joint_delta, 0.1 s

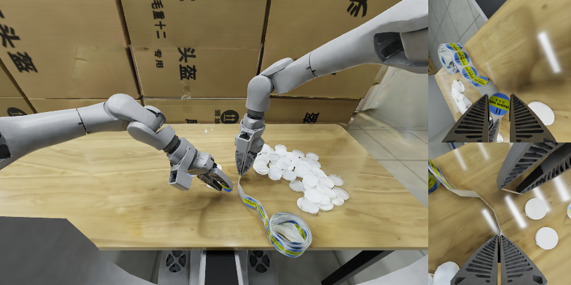R joints 22 -22 -136 -77 22 24 56, 236 -90 45, -13 9 -99, 45 89 2, 1. L joints 27 58 73 -108 50 -53 -24, 152 -16 62, 0 -64 -76, 36 72 -60, 44. Base. Camera -235 23 564, 79 0 -62, 0 -100 1

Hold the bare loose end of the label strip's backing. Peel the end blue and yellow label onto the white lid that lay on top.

R500500500500500500500499 L500509507522422525467496 B500500500
